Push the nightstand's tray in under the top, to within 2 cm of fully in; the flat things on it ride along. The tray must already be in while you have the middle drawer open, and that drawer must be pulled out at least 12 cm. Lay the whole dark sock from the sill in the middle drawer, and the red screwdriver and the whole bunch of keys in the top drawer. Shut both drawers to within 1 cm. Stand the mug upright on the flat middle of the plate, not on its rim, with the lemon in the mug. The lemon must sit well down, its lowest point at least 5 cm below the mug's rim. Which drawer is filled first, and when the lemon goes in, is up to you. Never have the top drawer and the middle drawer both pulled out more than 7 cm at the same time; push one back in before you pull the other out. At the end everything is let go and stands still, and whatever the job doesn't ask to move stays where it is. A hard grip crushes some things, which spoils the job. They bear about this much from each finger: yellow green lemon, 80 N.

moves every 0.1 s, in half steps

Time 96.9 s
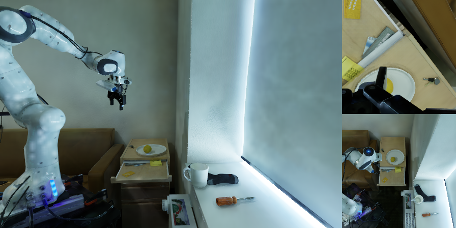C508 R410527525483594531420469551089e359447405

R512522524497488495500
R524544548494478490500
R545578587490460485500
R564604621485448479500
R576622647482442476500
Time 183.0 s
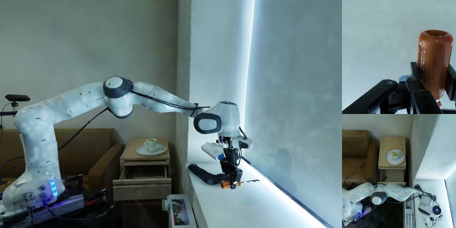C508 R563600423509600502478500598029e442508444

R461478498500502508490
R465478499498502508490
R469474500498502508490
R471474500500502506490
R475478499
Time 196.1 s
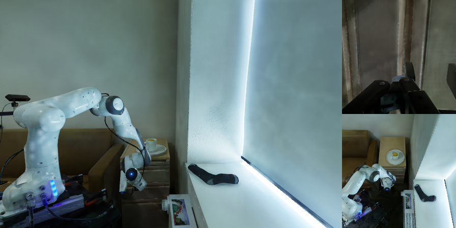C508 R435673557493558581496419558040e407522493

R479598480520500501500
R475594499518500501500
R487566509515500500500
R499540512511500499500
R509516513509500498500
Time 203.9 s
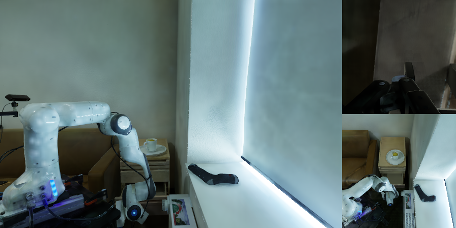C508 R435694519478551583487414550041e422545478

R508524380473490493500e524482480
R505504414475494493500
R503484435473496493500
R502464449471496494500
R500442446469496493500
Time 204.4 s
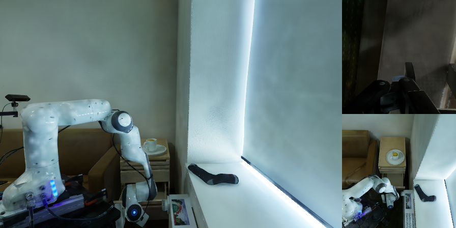C508 R437694509479559578483419557040e425540477

R496424445469496493500
R491428458476496496500
R488442470484496498500
R485460479489498501500
R487476480491498502500
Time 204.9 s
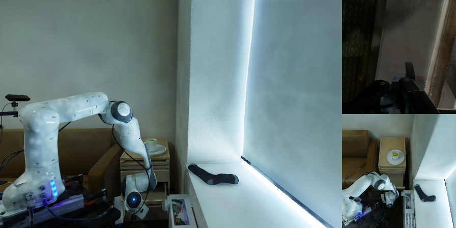C508 R437686505480566572481425564040e424529480

R489486480493498502500
R492488483494498500500
R493486488496496501500
R496486493
R498488499
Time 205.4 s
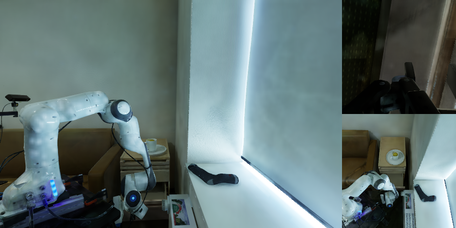C508 R436685502479568570480427565040e423527480

R500492500
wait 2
R500506500
R500506500
R500506500
R500506500
R500506500
R500506500
R502506501
R504474509492504500500
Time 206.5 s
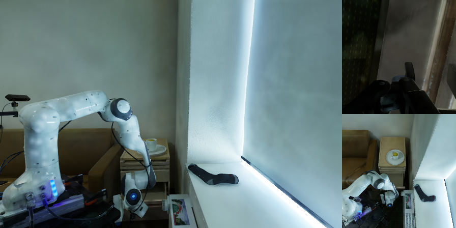C508 R436684502479568570480427565040e422524481

R505444518482504497500
R511390534469506493500
R512338549459508489500
R517300552456510488500
R518278547456514488500
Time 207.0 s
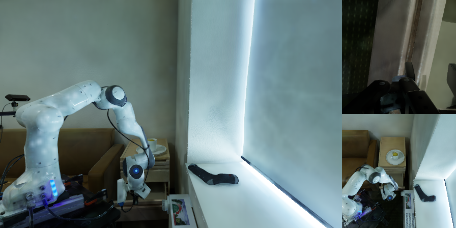C508 R441668509485583554480444580040e412506485

R531280523459518491508
R545290502463522492508
R568310479467526493518
R586326466471530494511
R597340456474532495520
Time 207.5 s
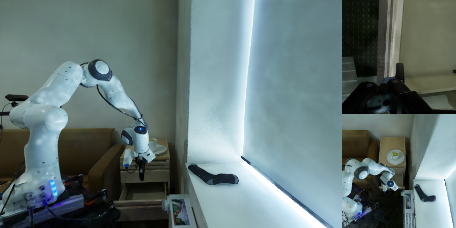C508 R455632509495595531489469594058e396476479

R602350453476534496511
R606358454478536496520
R609362457479538494511
R615376459480544497520
R623388461482548499512
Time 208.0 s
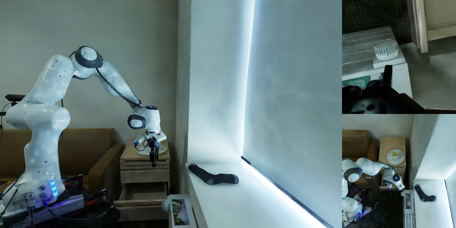C508 R478607498504599514513485598083e391466471

R642408460485556502511
R659426458485560502500
R674454454484566504500
R683478453484568506500
R687500452482570505500e608622552
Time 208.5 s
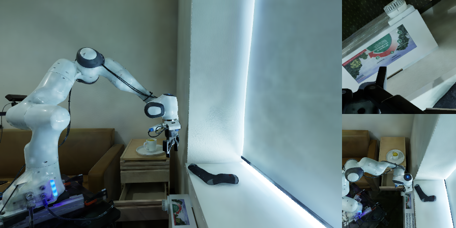C508 R504592488505600507553492584089e397471473

R688512450482570505500
R686522458484564506500
R685530470488558507500
R660540490492540506500
R639550507495524503500
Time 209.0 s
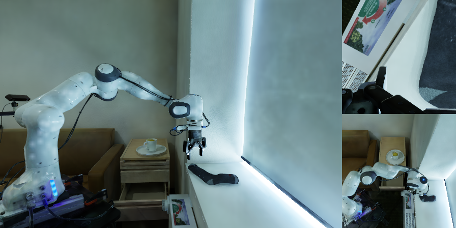C508 R535594477503600498582499557089e418491474

R590544520498510501500
R552530529
R523516535
R509502536
R506498531
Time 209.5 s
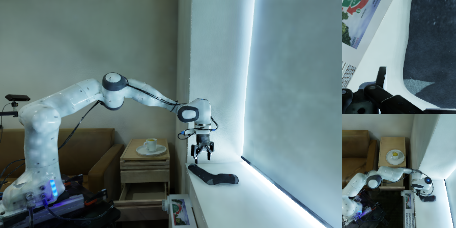C508 R543599477502600495584501555089e426501472

R503498526
R503500519
R505504512
R505506504
R505506497
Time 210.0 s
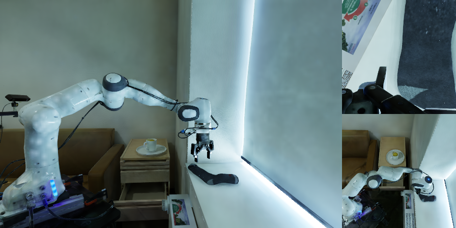C508 R543598480502600497584500555089e426502472

R503504497
hold
hold
R500496500
R498496499
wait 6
R498532508
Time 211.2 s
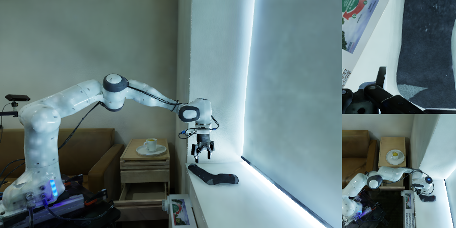C508 R544599480502600497584500555089e427503472

R496564514500498500500
R497592518
R501610519
R511602513
R516586511
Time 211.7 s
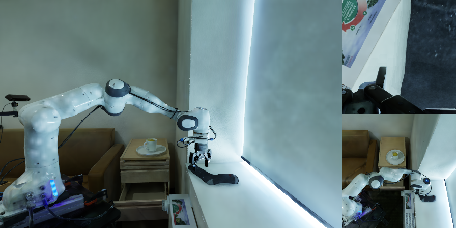C508 R541614482500600497583502556089e427509473

R520566503
R522554502
R529536491
R536522483
R540514476
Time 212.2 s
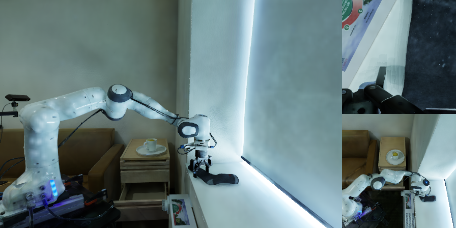C508 R542621481500600496583502556089e429515472

R541510472
R532510482
R523510492
R515510500
R511508505
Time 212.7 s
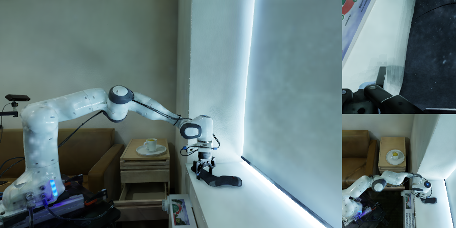C508 R546622478501600497584501555089e432517469

R509506505501496498460
R508504500501496498460
R507502496501496498460
R502510494500498500460
R498514493500498500460
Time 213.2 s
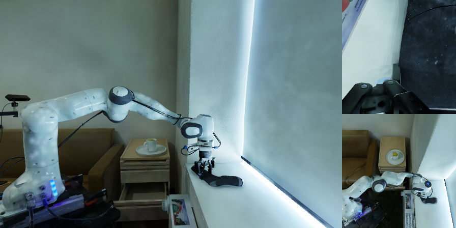C508 R547621478502600497583500556064e432517468

R497514495500498500460
R497514495498498499460
R495514495
R495514495
R495514495
R495514495
R495496495
R497476495
R496458493
R493440494
R488410492
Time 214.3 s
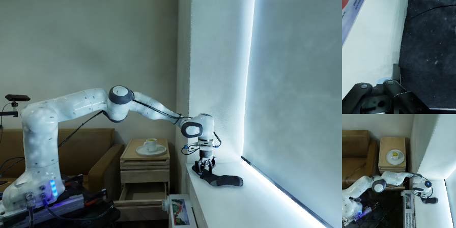C508 R549619478503600497583499556064e432516468

R478388490
R462368487
R447356483498500508490
R436352483500500508490
R431352481500500508490
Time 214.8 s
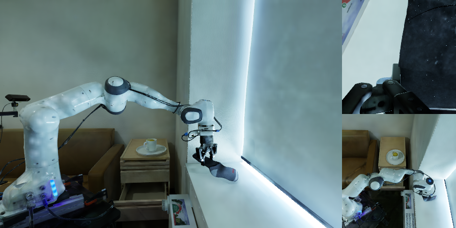C508 R549598477505600497583497556064e429505469

R429366479500500508490
R429378480500500508490
R438418483500500508490
R448452486500500508490
R456478486498500508490
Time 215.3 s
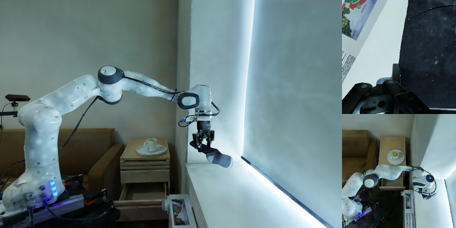C508 R544581476505600498583497556064e423493470

R461490485498500508490
R464492488496500505490
R468488489496500505490
R471486492
R476486496
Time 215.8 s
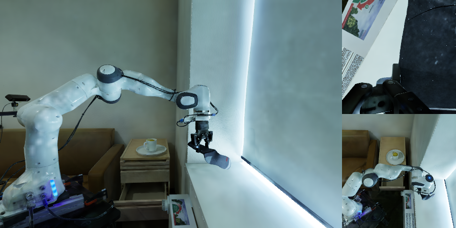C508 R541581475503600496583500556064e421492471

R485488496
R493494496
hold
R504504499
R506504502
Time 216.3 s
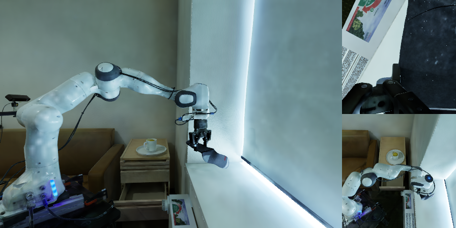C508 R539580475501600497583501556064e420489471

R506504502
R506504502
R506504502
R506504502
R506504502
R506504502
R506502502
R508502500
R508502500
R508500500
R506500500
R505500497
R503500497
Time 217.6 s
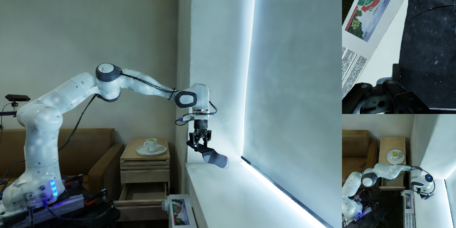C508 R540580475502600496582501557064e420490471

hold
hold
R464500503503488503490
R431502504505476505490
R379506504506460508490
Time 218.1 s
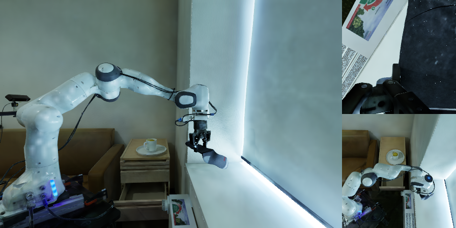C508 R538581475501600496578502562064e418488471

R337504503508450508490
R305500507511444511490
R284502507515442514490
R278510516517444515490
R281518521519446514490
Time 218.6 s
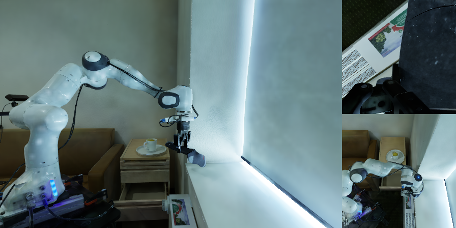C508 R511582476496600497553504585064e402474473

R290534540520452512490
R298546555518456511490
R316560572516466509490
R332568585516472509490
R353578597515482506490
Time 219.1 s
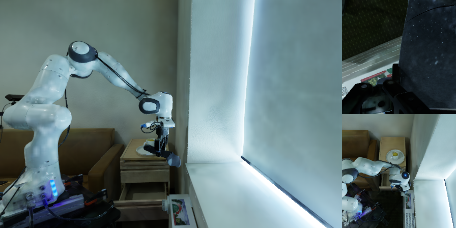C508 R482592488491600502532501595064e388463469

R369582607515488504490
R383584611516494502490
R389586611514496502490
R395588604512496501490
R400592601508496500490
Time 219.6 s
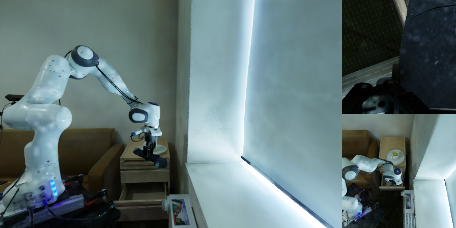C508 R462606511489599511528493596064e384466474

R405598598508496500490
R410602600506496500490
R423614593507496498490
R435626586505498497490
R452640568
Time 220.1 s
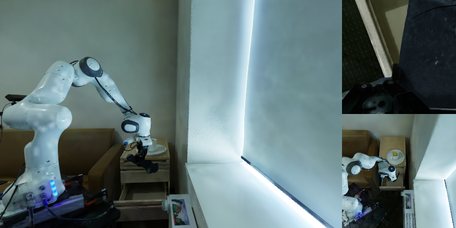C508 R446625530488598515527488596064e382477485

R469650554502498499490
R485656539
R496660530
R501660525
R503660526
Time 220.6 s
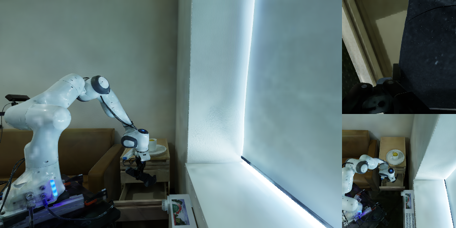C508 R442653537488598515526489596064e386498496

R502642530
R499626533
R499604535
R498590537
R497572532
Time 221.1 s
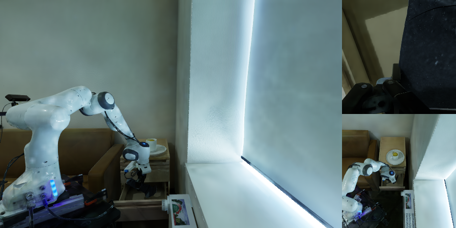C508 R442675542488598514524489596064e390519500

R498560529504506499490
R498554524502508499490
R496550522502508499490
R496534515502508499490
R495522511502506499490
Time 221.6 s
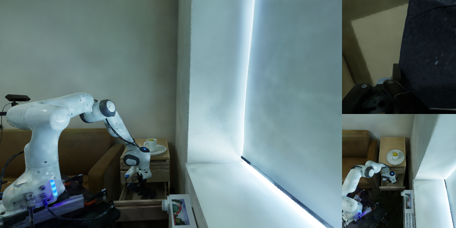C508 R442685545488598515524488596064e391529500

R496508507501506498525
R496500505502508499525
R495498503500508500525
R496498501500508500520
R494498498500506500507
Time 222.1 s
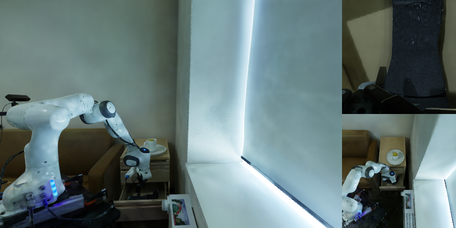C508 R443685546488598516525488596089e391530500

R494498498
R495498496
R495498496
R497496495
R498496493
R498496493
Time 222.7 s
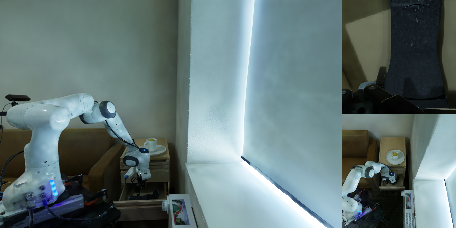C508 R442686546489598516527487595089e391530500

R499496496
R499496498
R498494499
R498494499
R498494499
R498496499
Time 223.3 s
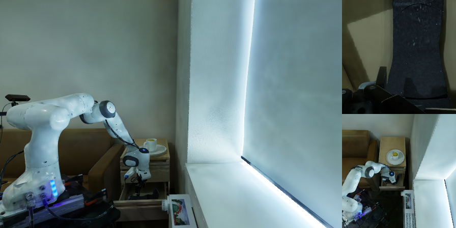C508 R442685546489598516527487595089e391530500

R498496499
hold
hold
hold
hold
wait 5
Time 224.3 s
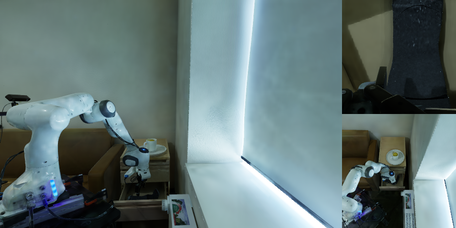C508 R442685546489598516527488595089e391529500

hold
R497470487500498508500
R493440471502496517500
R475400441506492516481
R457366414511488513481
R441348390518484509463
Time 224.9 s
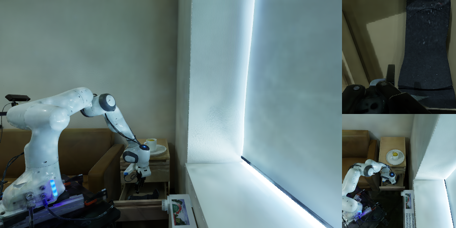C508 R440675538485597518523486596072e392517499

R423340379521482508478
R436376377530480504470
R458416397529482502485
R481454395535480499489
R496480422532486498500
